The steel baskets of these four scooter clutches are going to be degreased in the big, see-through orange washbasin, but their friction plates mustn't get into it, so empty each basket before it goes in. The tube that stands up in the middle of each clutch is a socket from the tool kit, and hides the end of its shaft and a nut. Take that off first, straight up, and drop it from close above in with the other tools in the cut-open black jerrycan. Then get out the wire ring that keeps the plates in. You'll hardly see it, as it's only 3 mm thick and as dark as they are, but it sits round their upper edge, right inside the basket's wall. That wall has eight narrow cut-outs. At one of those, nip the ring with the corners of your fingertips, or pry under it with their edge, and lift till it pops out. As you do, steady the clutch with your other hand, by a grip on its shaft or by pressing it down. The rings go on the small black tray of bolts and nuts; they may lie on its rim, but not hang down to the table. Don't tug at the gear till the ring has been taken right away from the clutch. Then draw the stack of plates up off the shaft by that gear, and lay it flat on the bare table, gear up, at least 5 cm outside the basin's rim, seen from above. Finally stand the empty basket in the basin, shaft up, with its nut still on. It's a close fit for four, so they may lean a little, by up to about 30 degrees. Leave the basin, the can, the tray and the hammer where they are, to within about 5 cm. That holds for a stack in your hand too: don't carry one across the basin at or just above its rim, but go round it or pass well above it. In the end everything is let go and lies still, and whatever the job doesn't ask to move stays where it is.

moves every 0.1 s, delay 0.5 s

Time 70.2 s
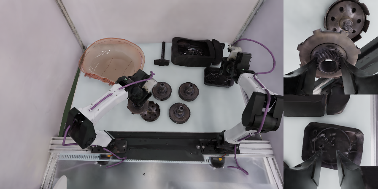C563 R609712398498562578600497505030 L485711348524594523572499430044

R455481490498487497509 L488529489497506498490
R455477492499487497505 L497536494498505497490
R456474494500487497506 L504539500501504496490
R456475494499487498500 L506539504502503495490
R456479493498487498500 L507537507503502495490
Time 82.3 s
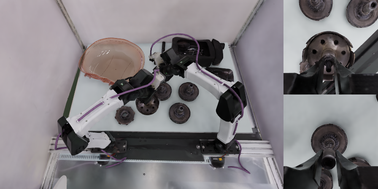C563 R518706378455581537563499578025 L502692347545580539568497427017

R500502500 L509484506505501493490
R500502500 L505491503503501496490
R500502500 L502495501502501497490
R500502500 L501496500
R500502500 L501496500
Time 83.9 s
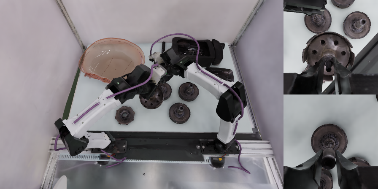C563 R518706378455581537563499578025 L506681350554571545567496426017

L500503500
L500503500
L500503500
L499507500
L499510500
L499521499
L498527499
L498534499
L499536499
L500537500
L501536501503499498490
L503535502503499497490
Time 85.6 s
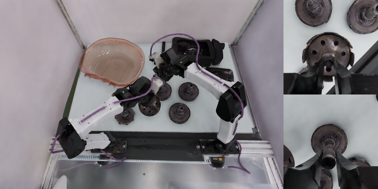C563 R518706378455581537563499578025 L504704349552574543567496426016

L506514504502500498490
L505516504
L503519502
L502520501
L501518500
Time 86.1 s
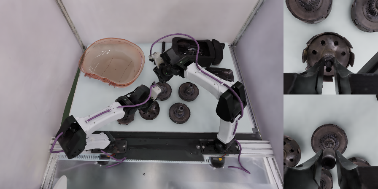C563 R518706378455581537563499578025 L503717348553573544567496426016

L501515501
L502512501
L502511501
L502510501
L501509500
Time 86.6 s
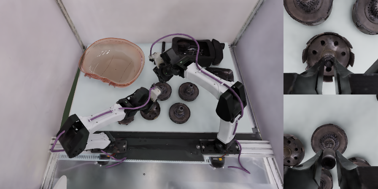C563 R518706378455581537563499578025 L504722349554570546567496426016

L500508499499499502514
L500508499499499502512
L499508498498499502511
L489522489493500508500
L482535483488499513500
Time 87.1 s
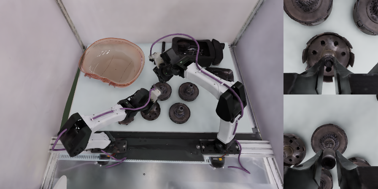C563 R518706378455581537563499578025 L505723349555570546567496426016

L480537482488499514500
L480533482488499513500
L480525483489499512500
L483520485491500510500
L485517486492500509500
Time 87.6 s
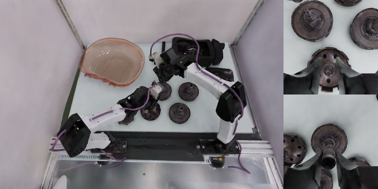C563 R518706378455581537563499578025 L510716354562558552566497425028

L487515488493500507500
L487514489493500507500
L488513489494500507500
L488513489494500507500
L489512489494500506500
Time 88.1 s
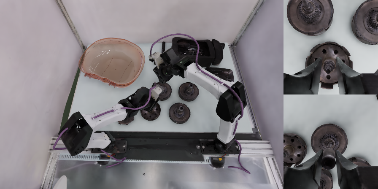C563 R518706378455581537563499578025 L508720353559564550567497426028

L491510491495500505500
L493507494496500504500
L496504496498500502500
L498501498
hold
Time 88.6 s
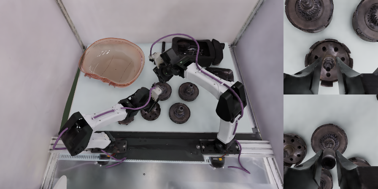C563 R518706378455581537563499578025 L507722352557567548567497426028

hold
L501498501
L501498501
L501498501
L501498501
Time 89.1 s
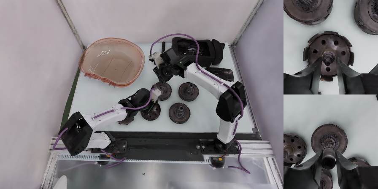C563 R518706378455581537563499578025 L505724349554571545567497426028

L501498501
L501498501
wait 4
L502500502
L504500503
L504500503500500500492
L503501503500500500492
L503501503500500500494
L503501503
L503501502
L502502502
L502501502500500500479
L502500502500500500479
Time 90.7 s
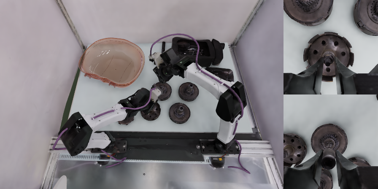C563 R518706378455581537563499578025 L505724350554570546567497426021

L502498501500500500488
L502498501500500500491
L502498501500500500491
L501498501500500500491
hold
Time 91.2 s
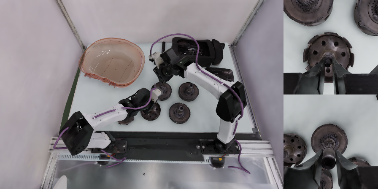C563 R518706378455581537563499578025 L505724350554571546567497426010

hold
L501494501
L502490502
L504477503
L505464504
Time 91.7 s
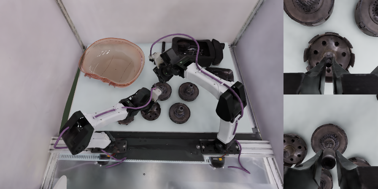C563 R518706378455581537563499578025 L505724350553571546568497427009

L505446505
L509429508504500495491
L513410511508500491491
L516419514510500488491
L514414512511501488491
L509413508510500489491
L506427504508501491491
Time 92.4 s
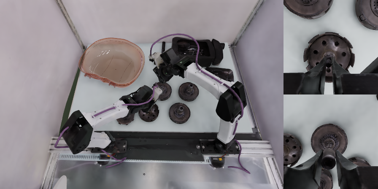C563 R518706378455581537563499578025 L503722348547579540568497427009

L507421505509501490491
L507432506509501490491
L506436504508501491491
L508449506508501491491
L508461506508501491491
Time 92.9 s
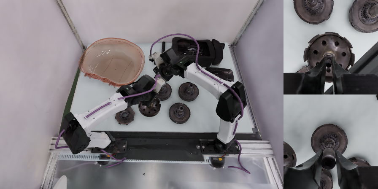C563 R518706378455581537563499578025 L505702350547579540568497427009

L508470507508501491491
L509471507509501490491
L510469508509501489491
L512468510510501489491
L512468509510501489491
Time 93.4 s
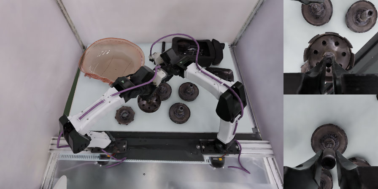C563 R518706378455581537563499578025 L504688349547578541568497427009

L511470509510501489491
L510474508509501490491
L508480506507501492491
L506487505505500495491
L504494505503500497491
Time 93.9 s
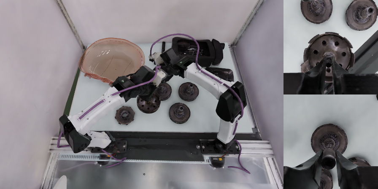C563 R518706378455581537563499578025 L504688349546579540568497427009

L503498504
L502500502
hold
hold
hold
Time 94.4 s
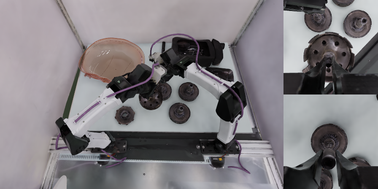C563 R518706378455581537563499578025 L506681350553572545567496426009

L500502501
L500502501
L500502500
L499502500
L499502500
L499502500
R502500502 L497502502
R503499505500501501490 L495501504
R509499514502504501490 L488499511
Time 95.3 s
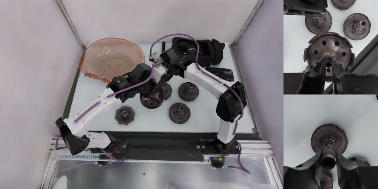C563 R518706378455581537563499578025 L507680351554571546567497426009

R513498521503505502490 L481498516
R520497533505508503490 L473496523500498501491
R525497540506510504490 L469495526500497501491
R527497544507511504490 L467495527499495501491
R526497544507511504490 L468495526499494501491
R525496544507511504490 L469498525498493501491
R525495545508511504490 L470502524497493501491
R525491547509511504490 L470505525495492501491
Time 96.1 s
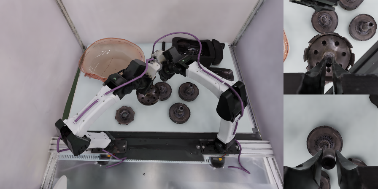C563 R521705383455579541566499575025 L501680357552570548570496429009

R524486549510511505490 L470506526495491500491
R524482551511512506490 L470504527496491500491
R523478553512512506490 L470503527497491500491
R524477552512512506490 L471501528497491499491
R524478552512513507490 L472501529497491499491
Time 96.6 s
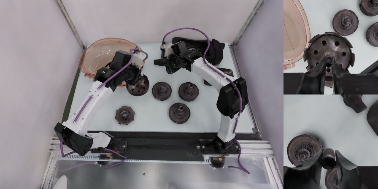C563 R531707397459576551575497566025 L486677369545569557580498439009

R525479551512513507490 L472501530498491498491
R526479551512513507490 L471501530498491498491
R526478551512513507490 L471501530498491498491
R526476552512514507490 L471499531499490498491
R526476551512514507490 L471499532499490498491
